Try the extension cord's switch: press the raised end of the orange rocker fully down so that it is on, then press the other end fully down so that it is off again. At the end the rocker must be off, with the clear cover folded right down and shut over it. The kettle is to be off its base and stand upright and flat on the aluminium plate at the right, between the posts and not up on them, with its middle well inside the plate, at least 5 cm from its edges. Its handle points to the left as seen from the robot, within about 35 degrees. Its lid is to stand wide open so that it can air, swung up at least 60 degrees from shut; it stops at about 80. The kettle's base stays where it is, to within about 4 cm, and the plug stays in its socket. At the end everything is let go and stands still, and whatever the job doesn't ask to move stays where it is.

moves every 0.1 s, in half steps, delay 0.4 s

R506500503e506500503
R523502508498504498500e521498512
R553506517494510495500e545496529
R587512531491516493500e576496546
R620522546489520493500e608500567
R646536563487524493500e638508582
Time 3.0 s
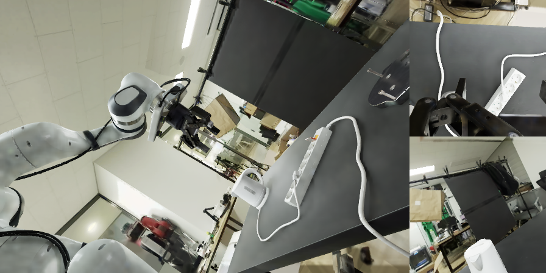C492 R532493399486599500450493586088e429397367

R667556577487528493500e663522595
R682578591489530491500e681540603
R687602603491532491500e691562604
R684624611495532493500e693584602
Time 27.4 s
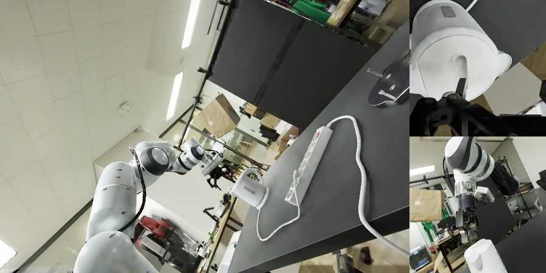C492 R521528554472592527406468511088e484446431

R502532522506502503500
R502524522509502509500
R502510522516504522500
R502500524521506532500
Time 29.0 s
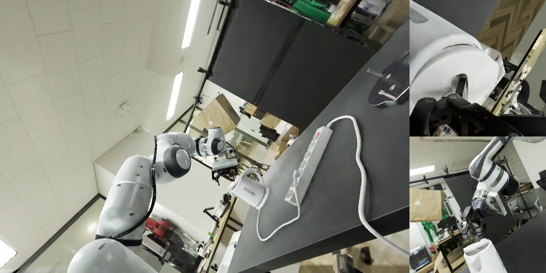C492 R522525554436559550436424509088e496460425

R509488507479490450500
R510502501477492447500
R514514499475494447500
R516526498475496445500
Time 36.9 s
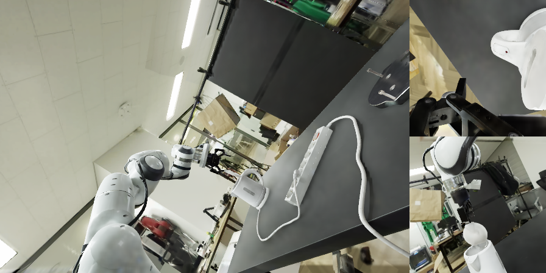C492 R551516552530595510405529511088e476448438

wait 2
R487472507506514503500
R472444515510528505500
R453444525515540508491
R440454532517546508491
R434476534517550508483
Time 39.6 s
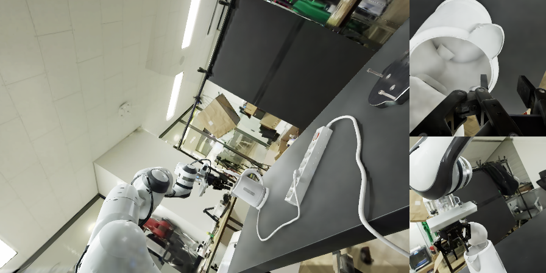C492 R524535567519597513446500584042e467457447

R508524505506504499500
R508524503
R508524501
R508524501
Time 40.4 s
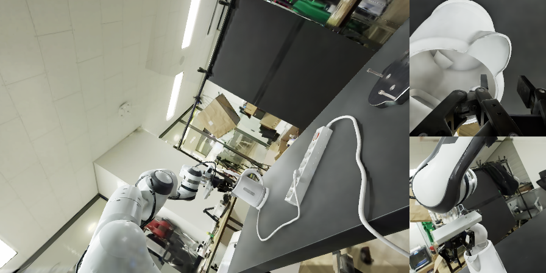C492 R524542567519597513447499585042e467461448

R506504501
R506504501
R504504498
R502504496
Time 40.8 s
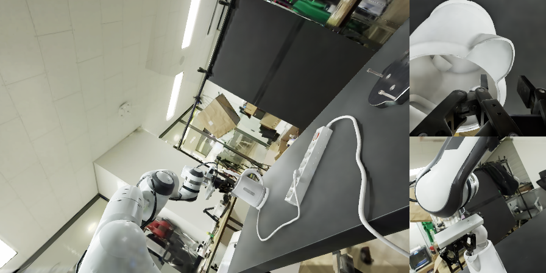C492 R524545567519597513447499585042e468462448

R500500496
R498496496
R498492496
R498492496
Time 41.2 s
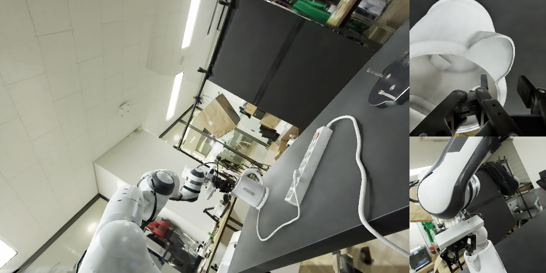C492 R525546568520597515448498585042e468462448

R498494496
R498496496
hold
hold
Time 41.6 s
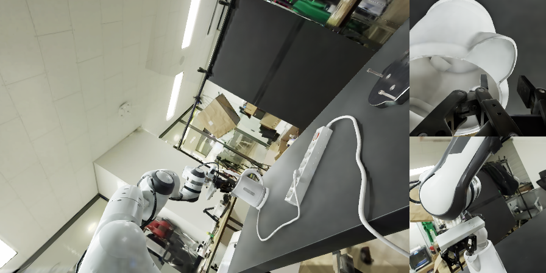C492 R525546567520597515448497586042e468462447

hold
hold
hold
hold
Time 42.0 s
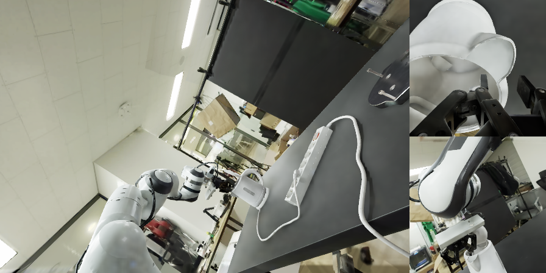C492 R525545567519597515448498585042e468460447

hold
R502500502500500500460
R502500502500500500460
R502500502500500500460
R502500502500500500470
R502500502500500500479
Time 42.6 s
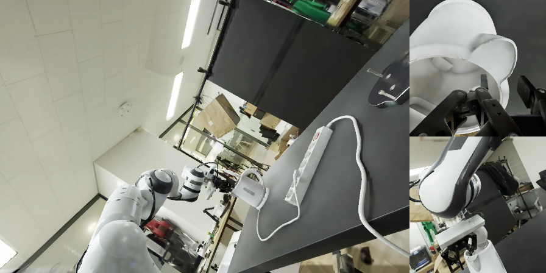C492 R525545567519597514448498586041e468460447

R502500502500500500488
R502500502500500500493
R502500502500500500493
R502500502500500500493
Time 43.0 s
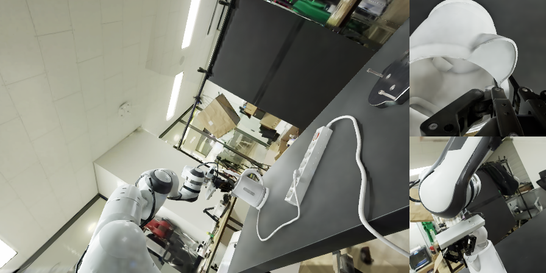C492 R525545567519597514448498586009e468460447

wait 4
R502486502
R500470502
R498426500
R496386500
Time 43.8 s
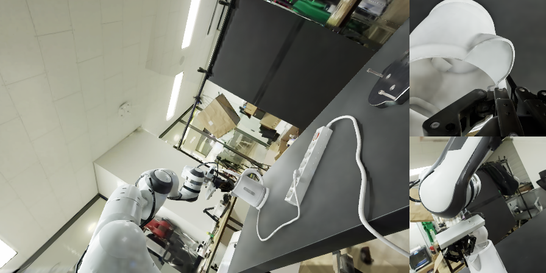C492 R525545567519597514448498586007e468460447

R494400497
R488426495
R487462493
R485488490496496504493
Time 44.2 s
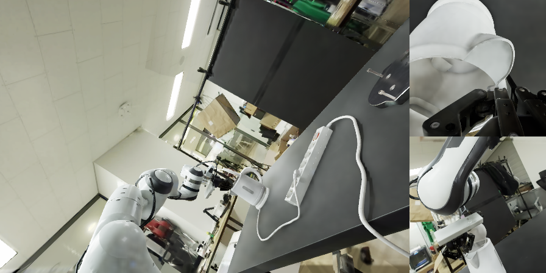C492 R526541568520597515449497586007e468460447

R485498492496496504493
R487498493496496502493
R488496497
R490494497
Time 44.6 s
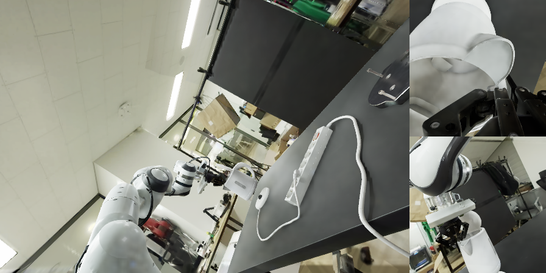C492 R527531568521597515450497586007e467457446

R492494497
R496494496
R498494496
R498496496
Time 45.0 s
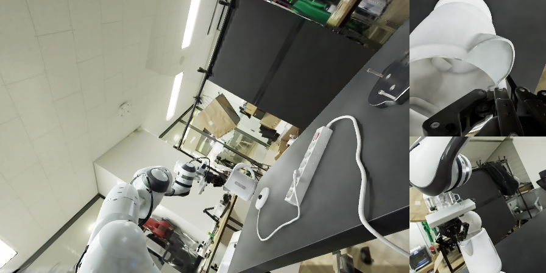C492 R526531568520597514449498586007e467457447

R498500496
R498502496
R500504496
hold
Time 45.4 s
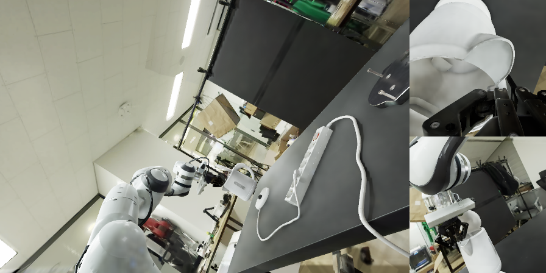C492 R525530568520597514448498585007e467456447

hold
hold
R504498502
R504498502
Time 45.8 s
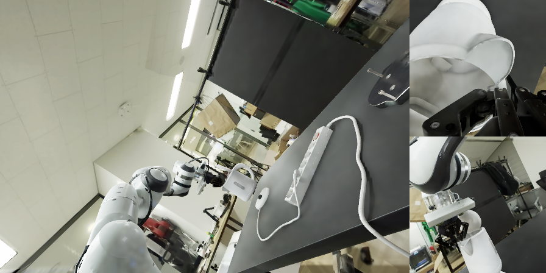C492 R525530567520597514448499585007e467456446

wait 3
R513496475502492500493
R525492448502484500493
R534488423500480500493
R523486428500484502493
R514482421500482504493
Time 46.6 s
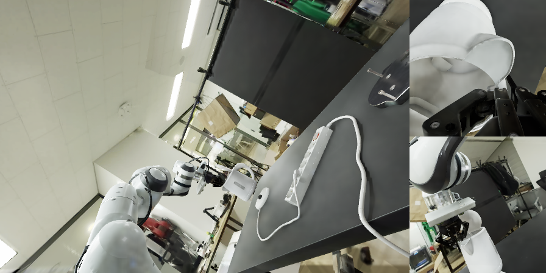C492 R525530567520597514448499585007e467454446

R506482422500478504493
R508484416502474502493
R503486434502480502493
R507486430502480502493
